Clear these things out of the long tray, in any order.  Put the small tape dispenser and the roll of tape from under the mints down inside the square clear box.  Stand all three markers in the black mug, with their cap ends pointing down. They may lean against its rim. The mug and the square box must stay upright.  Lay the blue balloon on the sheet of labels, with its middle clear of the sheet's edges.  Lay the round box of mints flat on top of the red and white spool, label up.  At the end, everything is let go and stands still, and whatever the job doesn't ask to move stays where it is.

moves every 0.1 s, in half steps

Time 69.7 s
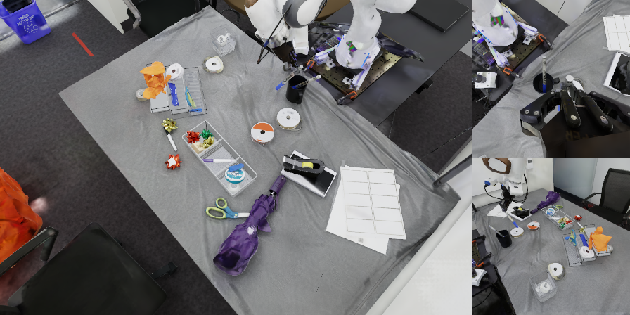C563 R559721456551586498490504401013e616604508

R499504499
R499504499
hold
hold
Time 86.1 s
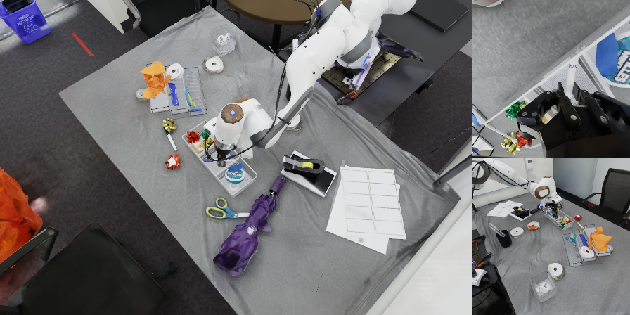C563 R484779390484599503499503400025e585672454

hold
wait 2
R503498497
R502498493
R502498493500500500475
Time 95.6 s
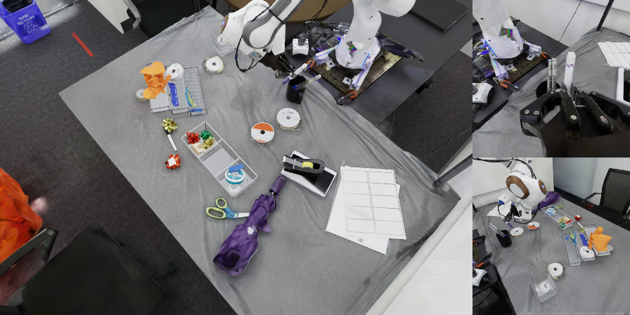C563 R559734463578562492489500401014e596616490

R566476570496504466490
R563496567497502467490
R562514565497502470490
R544540552498500477490
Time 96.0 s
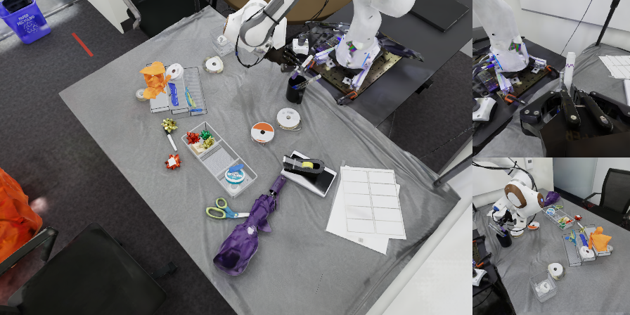C563 R568734472587547488487500401014e592618490

R528554537501500486490
R516552521500498492490
R508548512
R501542504
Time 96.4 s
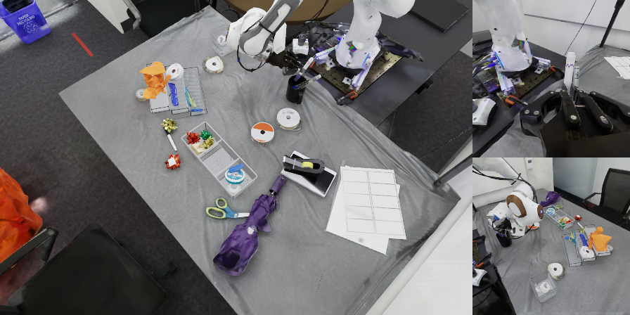C563 R571741476590543489488500401014e588623487

R496536504
R496530504
R496524504
R496522504
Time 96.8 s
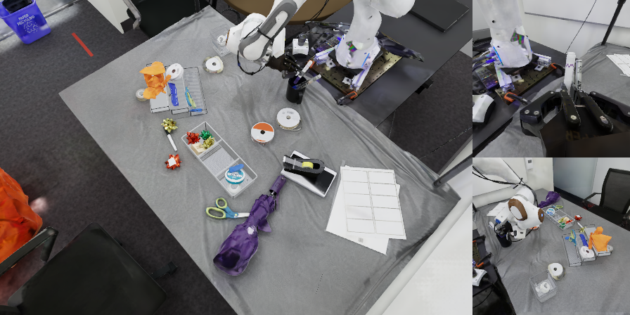C563 R571745476590543490488500401014e586625485

R497520506
R498520504
R498520504
R498516504
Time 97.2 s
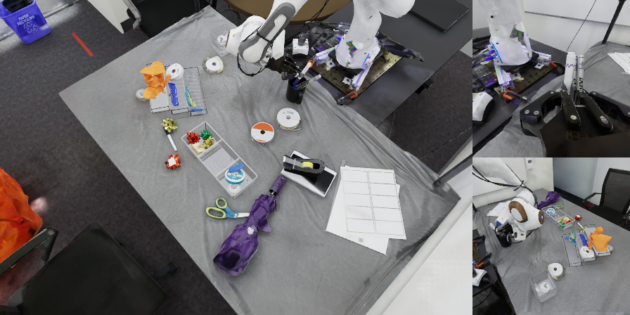C563 R571749477590543490488500401014e584627484

R497510503
R499504501
hold
hold
hold
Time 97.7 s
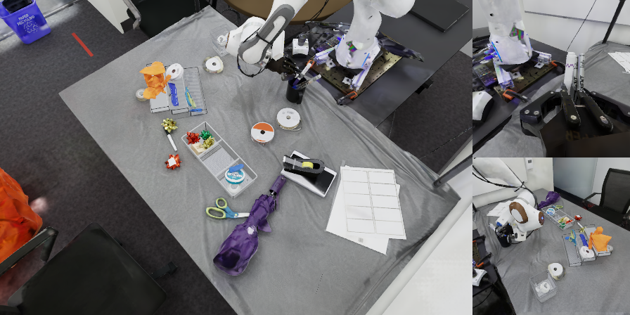C563 R571749477590543490488500401014e584628484

hold
hold
hold
hold
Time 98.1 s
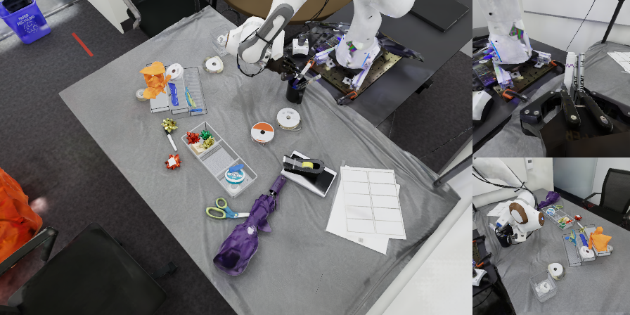C563 R571750477590543489488500401014e583628485

R500498500500500500514
R500498500501500499511
R500498500503500500511
hold
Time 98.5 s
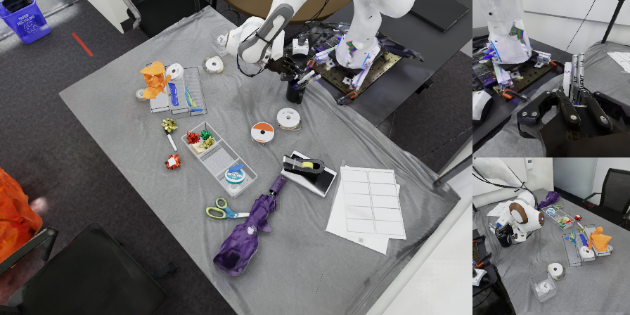C563 R571750477590543489488500401025e583628485

hold
hold
hold
hold
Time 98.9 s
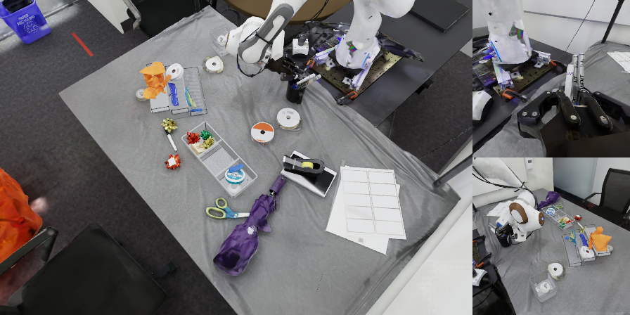C563 R571750477590543489488500401025e583628485

hold
hold
hold
hold
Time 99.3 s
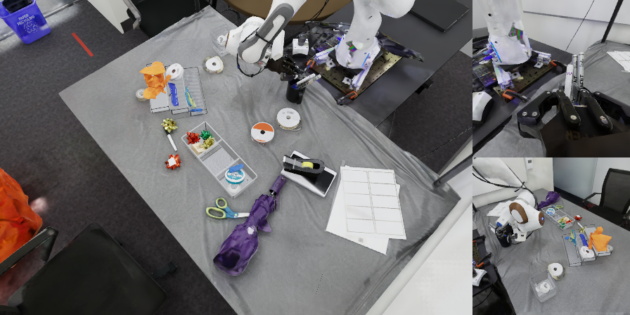C563 R571750477590543489487501401025e583627485

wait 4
R483472505
R463446507
R457400504
R457364501497502500500
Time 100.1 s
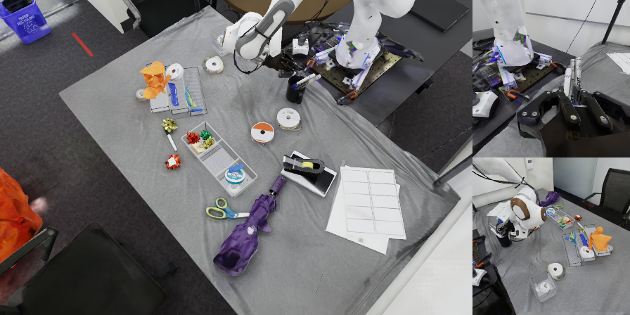C563 R568745477590543491489502401025e584626486

R454386477495496510508
R453422451493492520508
R456458437495486524505
R460492426496482525500
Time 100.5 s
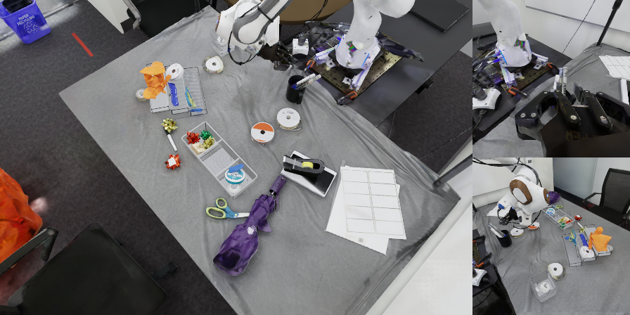C563 R560730472586550491491498400033e590619490

R456516421499480528500
R453530421499480528500
R464524446499486520500
R462524446499486520500
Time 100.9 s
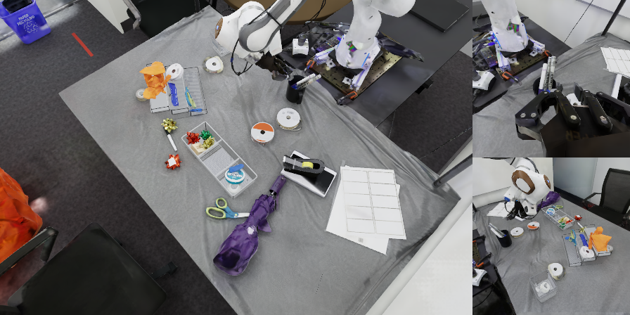C563 R555731460578562498501496400033e594619487

R455528444499486523500
R447534432497482527500
R446536422499480528500
R444538418499478528500
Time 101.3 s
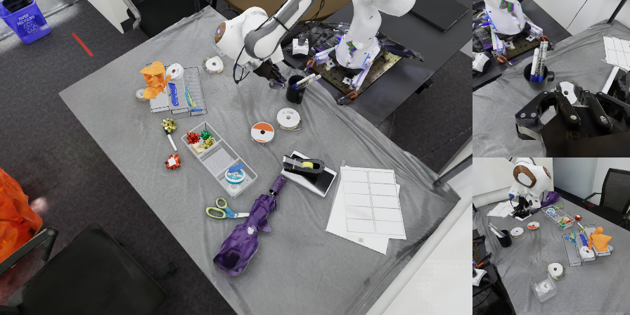C563 R549733450569572502509494401033e595619485

R444540418499478528500
R457534444499484520500
R457536447499486520500
R452536444499484523500
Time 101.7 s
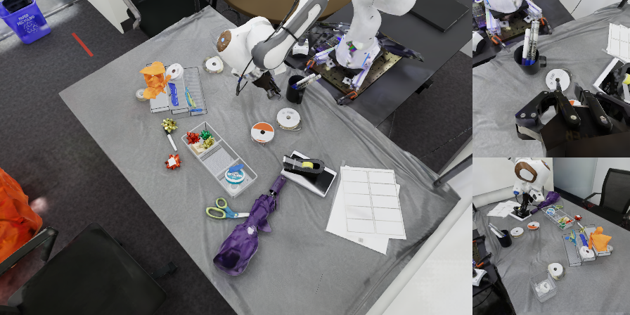C563 R543736439558581506518494402033e596620480

R445538431499482525500
R460534447501484518500
R460536441502484520500
R455540438502484523500
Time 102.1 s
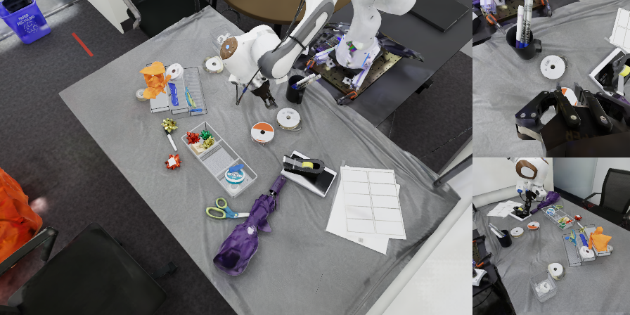C563 R537738429546588509527496404033e597623476

R445542428500482527500
R459536446501486518500
R459536443501484518500
R453538440500482521500
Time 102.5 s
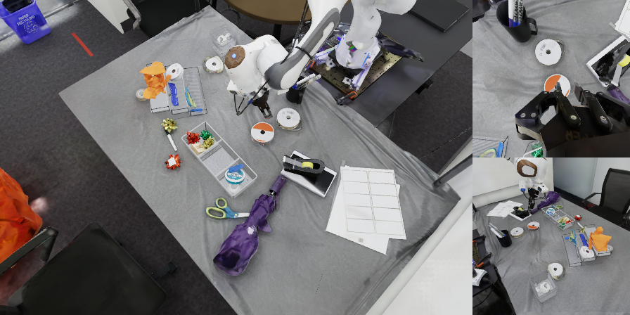C563 R532741421536593510533497406033e598625473

R445542428500480527500
R459538446502484520500
R459540443502484520500
R453542437502484523500
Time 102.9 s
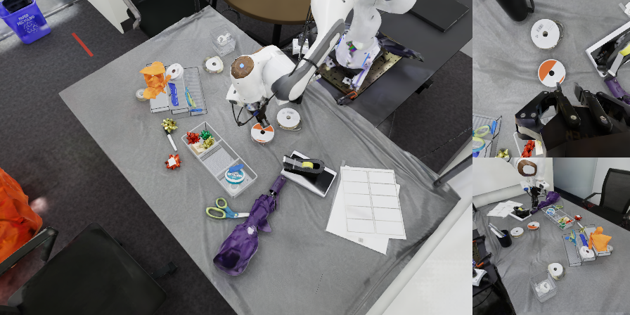C563 R526743411523597511540501408033e598628469

R444544427500482527500
R459540446502486520500
R459542443502484520500
R452542438502482523500
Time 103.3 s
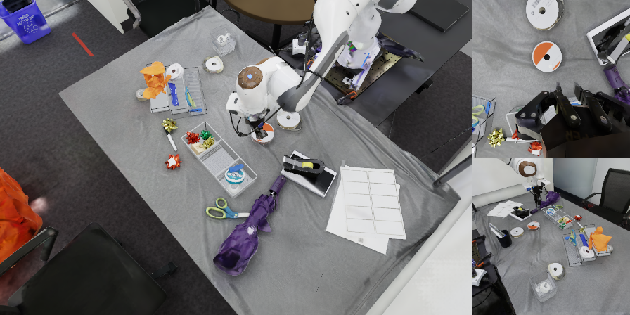C563 R520746401509599510547505412033e599632464

R444544427501480528500
R457540444502484520500
R458544441503484521500
R452544438503482524500
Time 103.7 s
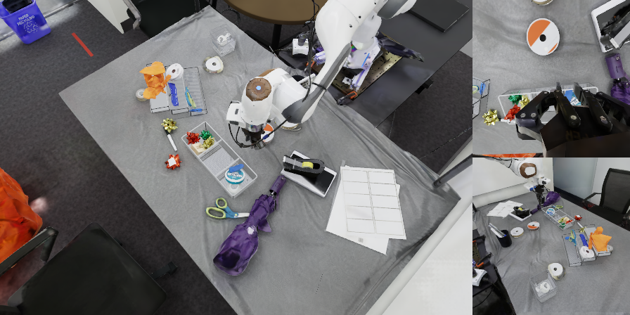C563 R514748391496600508553509415033e599637460

R444544427501480528500
R446550425501480528500
R448552431503482527500
R452550444503484524500
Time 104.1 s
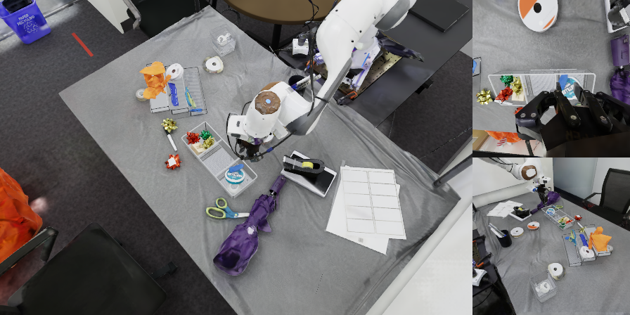C563 R508751380482598505558515420033e599644455

R457546455505486520500
R465540470506490516500
R474542486507492510500
R480544496507494507500
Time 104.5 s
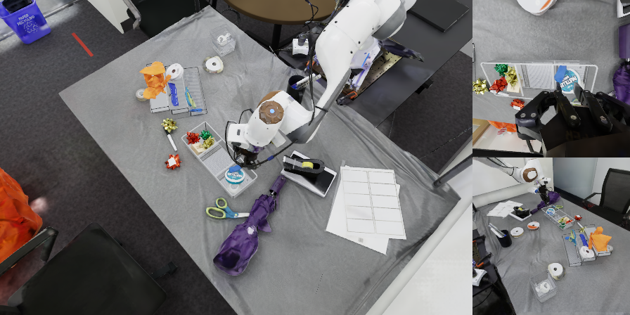C563 R505754375476597504560518422033e598649452

R484544503507494505500
R487544506508494503500
R488544508508494503500
R491544508508494503500
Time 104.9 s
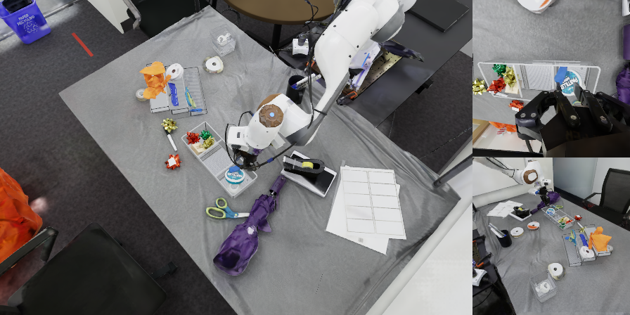C563 R505757375476597505560519422033e598651452

R491544508508496503500
R490538507507496502500
R490532507507496502500
R488528505506496503500
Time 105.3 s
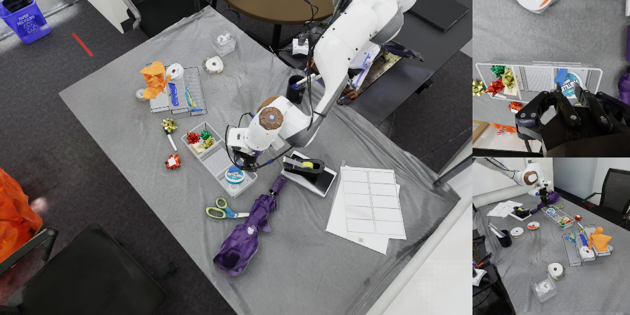C563 R505759376475597506560520423033e598652451

R490526507506496503500
R490526507506496503500
R490526507507496502500
R491522505506496503500
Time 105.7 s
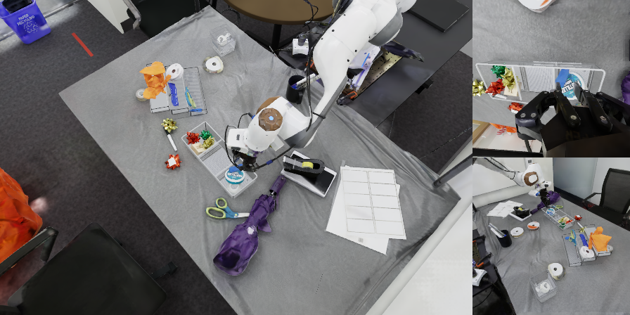C563 R504761376475597507560521423033e598653451

R496516501
R499508499
hold
R500496500
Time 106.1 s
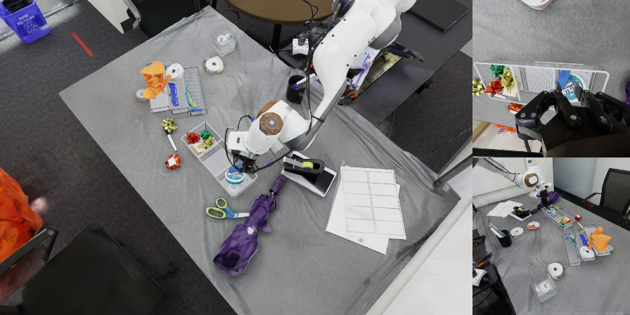C563 R504763376474596508561523424033e598656450

R500494503
R500496503
R503498503
R504498502
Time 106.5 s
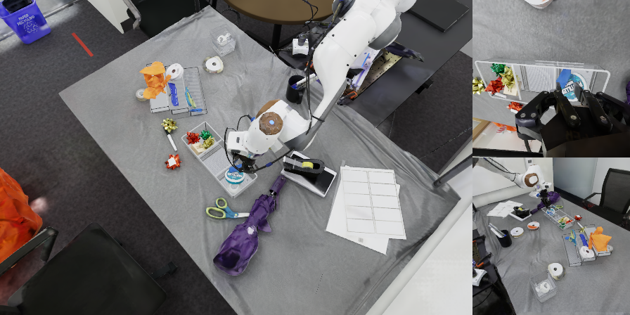C563 R503763376473596508561523424033e598656450

R504498502
R504498502
R504498502
R504498502
R504498502
R504498502
R504498502
R504500502
R506500503
R506502503
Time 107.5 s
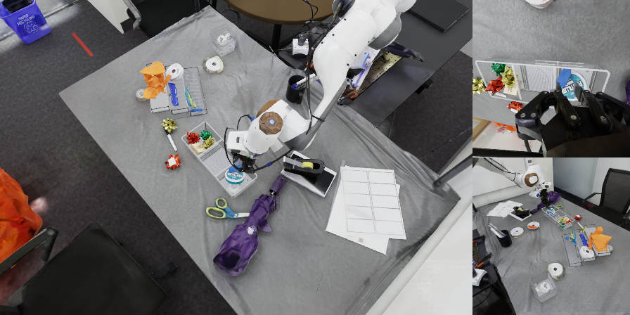C563 R503762376473596508561523424033e598655450

R504502502
R504500502
R504500499
hold
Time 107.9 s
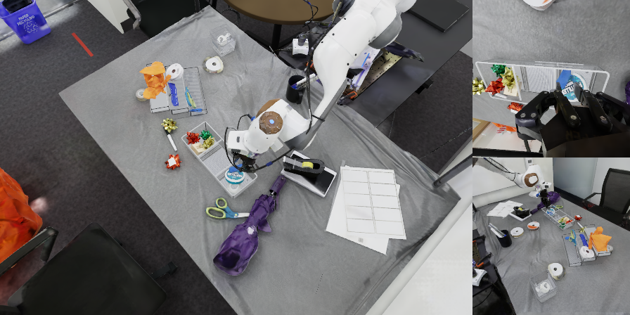C563 R504762376474596508561523424033e598655450

hold
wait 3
R501516504500500497500
R505530509503498494500
R507540510503498494500
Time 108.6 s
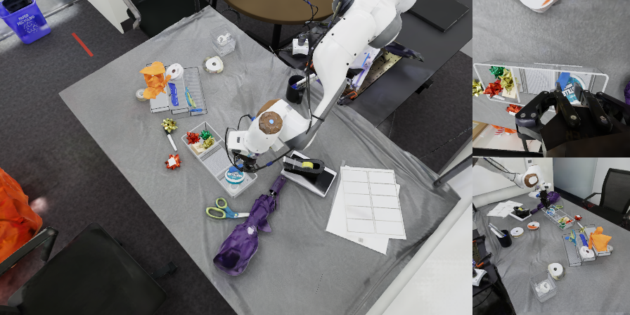C563 R505764377475597508562522425033e598655450

R505544512504498496500
R502542509
R500538506504498499500
R498534504
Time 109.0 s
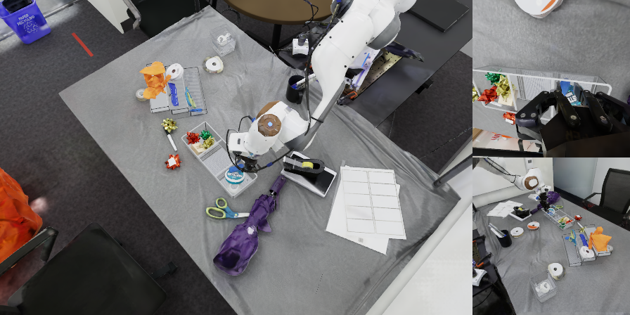C563 R506768379477597510563522426033e597656450

R496530504501500499500
R493524501
R493524501
R494526503503500500500
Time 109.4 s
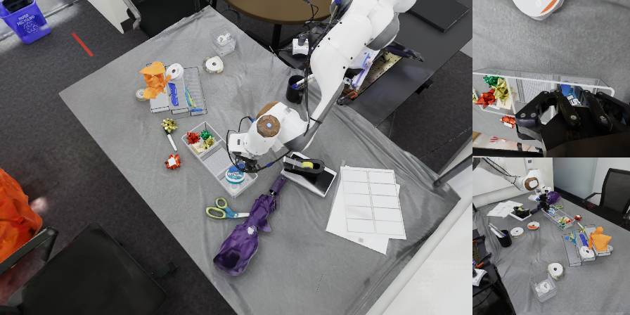C563 R507770380479597510563522426033e597657450

R496528501
R496526501
R494522500
R493518498
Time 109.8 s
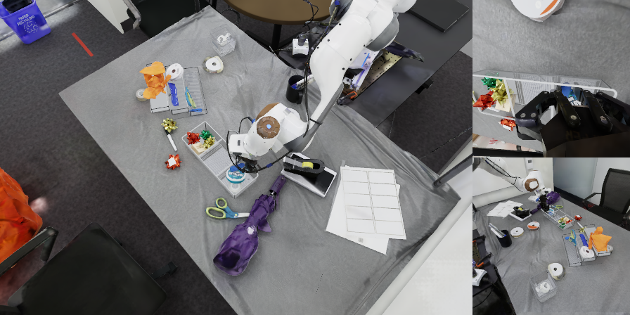C563 R507772381479597511563522426033e597658450

R492514497
R492514497
R493512495
R492510494
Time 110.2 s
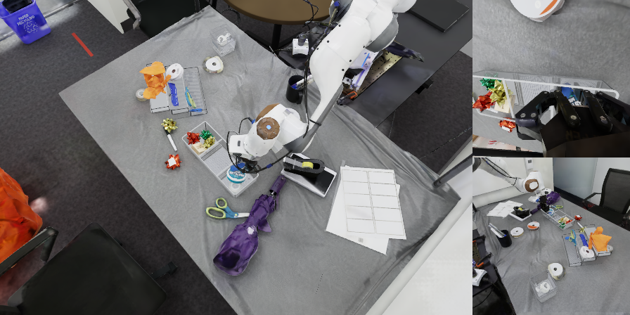C563 R507773381479597511563522426033e596658449

R492506494
R492502494
R493500498
R496500501
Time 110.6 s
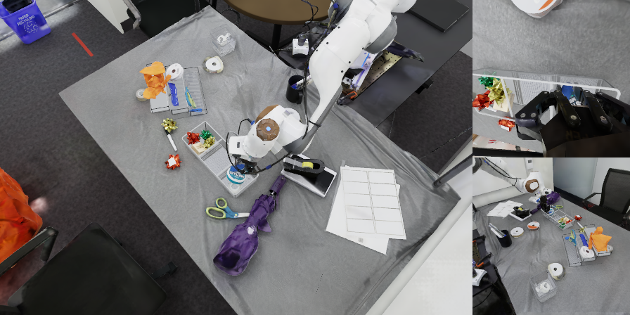C563 R506774380478597511564523426033e596660449

hold
hold
hold
R500500503501500499467
R500500503501500499467
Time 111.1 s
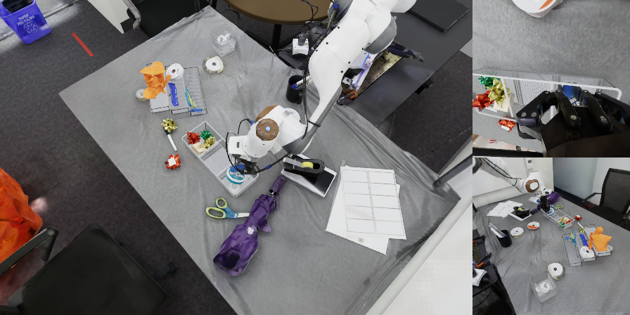C563 R506774380478597511563523426026e596660449

R501500501500500500471
R501498501500500500478
R503498500500500500478
R503498500500500500478
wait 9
R500476497
R500452494
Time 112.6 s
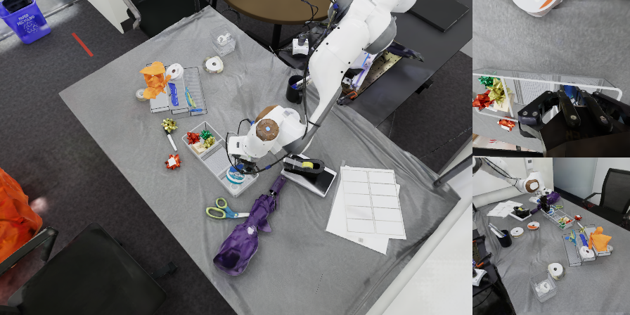C563 R506773380478597511563523426022e596659449

R503418489
R508388485
R540376485500496497490
R571374486500492494490
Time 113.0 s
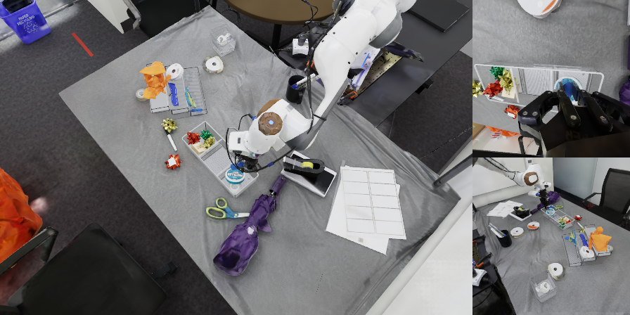C563 R508760376478597509564522426022e599653450

R592402495500488494490
R603428504500488494490
R603448512502486496490
R573466520503490497490
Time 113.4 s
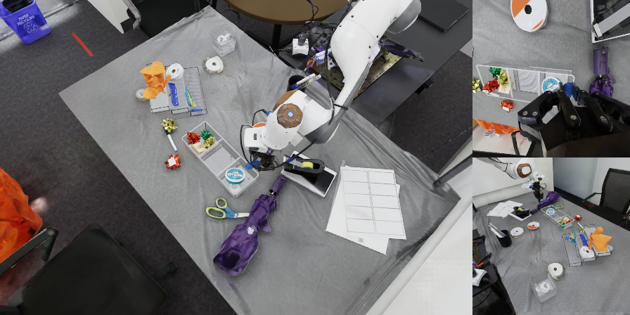C563 R522749372481598508568519429022e606642452

R570478518501490499490
R573484512499488499490
R585488507499486499490
R569490505497488500490
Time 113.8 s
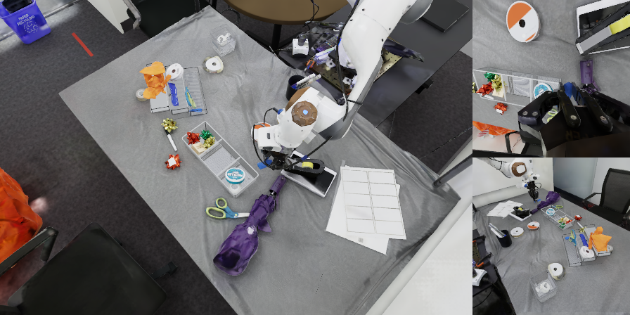C563 R531748373482598507571518431022e610637454

R575488502497488500490
R579488501496488498490
R591488499496488498490
R571488501496490498490
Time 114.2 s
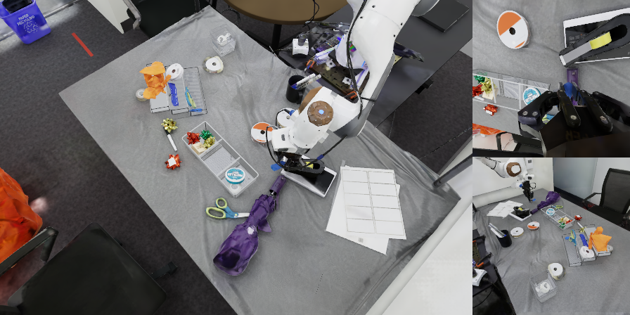C563 R544748371484599505575516436022e616632456

R574488501496490498490
R578488500496490498490
R589488497494488500490
R571488498496492501490
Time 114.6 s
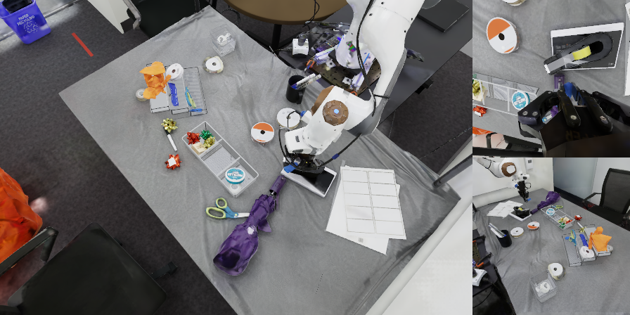C563 R556748370486599503579513440022e619629458

R574488498496492501490
R577488498494492500490
R588488496494490500490
R569488499494494500490
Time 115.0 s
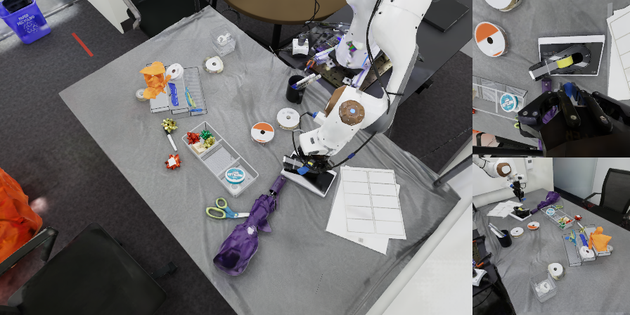C563 R567748368488599501582511443022e623626460

R574486498494494500490
R575486497494492500490
R587486494494490500490
R568488498496494501490
